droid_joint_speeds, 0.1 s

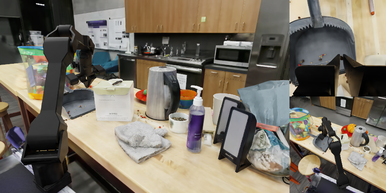R joints 39 130 117 -52 -10 -39, 407 361 113, 23 39 -89, 97 -21 15, 5. Camera -163 -399 362, 78 54 -33, 57 -82 -1

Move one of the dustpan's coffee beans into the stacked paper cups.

[-0.27, 0.05, 0.09, 0.53, 0.38, 1.18, 1.00]
